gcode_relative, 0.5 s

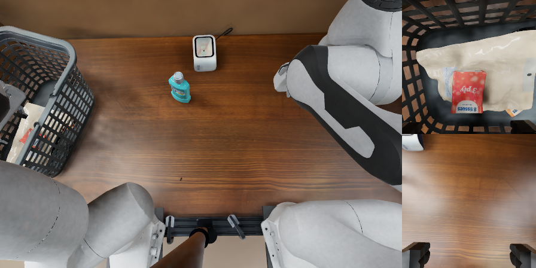R 323 -242 321, -3 0 -100, 2 -100 -1, 78. L 299 611 173, -18 -20 -96, 93 -36 -10, 77. Camera 23 29 896, 32 1 -95, -2 -100 -1

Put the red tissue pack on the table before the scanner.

T2 G91 G1 X-1.9 Y2.8 Z-9.1 A0.0 B0.0 C0.0 S78.0
